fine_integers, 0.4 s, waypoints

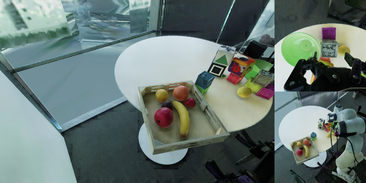R 406 -332 146, 0 0 -100, -29 96 0, 79. Camera 315 453 503, 59 -37 -72, -53 -85 0
40560,-33220,14552,4565,-31037,-32,7920

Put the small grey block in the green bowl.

40661,-33096,10736,4561,-31058,4,7982
